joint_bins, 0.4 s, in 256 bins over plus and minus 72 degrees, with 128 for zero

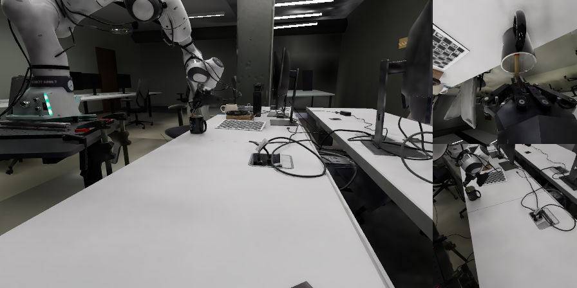R joints -2 65 41 -92 6 139 -108, 489 463 126, -38 54 -75, -82 -57 1, 10. Camera 507 -928 288, 8 96 -25, 100 -8 -1

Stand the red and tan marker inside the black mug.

128 128 128 128 128 128 127 0
